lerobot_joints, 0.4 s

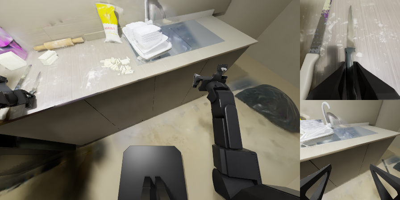R joints -1 9 -5 -106 -10 2 33, 587 -268 82, 96 -1 -26, -1 -100 0, 99. L joints 3 -52 19 61 46 -13 -49, 492 684 14, 58 22 -78, 35 -94 0, 28. Torso joints 14. Base. Camera 218 25 461, 50 0 -87, 0 -100 0
{"right_j1.pos": -1.4, "right_j2.pos": 9.3, "right_j3.pos": -4.8, "right_j4.pos": -105.9, "right_j5.pos": -10.0, "right_j6.pos": 1.8, "right_j7.pos": 33.1, "right_grip.pos": 99, "left_j1.pos": 2.6, "left_j2.pos": -51.5, "left_j3.pos": 18.6, "left_j4.pos": 61.2, "left_j5.pos": 45.9, "left_j6.pos": -13.2, "left_j7.pos": -49.0, "left_grip.pos": 28, "t1.pos": 13.8, "forward.pos": 0.0, "left.pos": 0.0, "turn_left.pos": 0.0}

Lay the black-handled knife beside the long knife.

{"right_j1.pos": -1.4, "right_j2.pos": 9.3, "right_j3.pos": -4.8, "right_j4.pos": -105.9, "right_j5.pos": -10.0, "right_j6.pos": 1.8, "right_j7.pos": 33.1, "right_grip.pos": 99, "left_j1.pos": 3.2, "left_j2.pos": -51.5, "left_j3.pos": 18.2, "left_j4.pos": 60.1, "left_j5.pos": 45.4, "left_j6.pos": -13.3, "left_j7.pos": -47.5, "left_grip.pos": 46, "t1.pos": 13.8, "forward.pos": 0.0, "left.pos": 0.0, "turn_left.pos": 0.0}
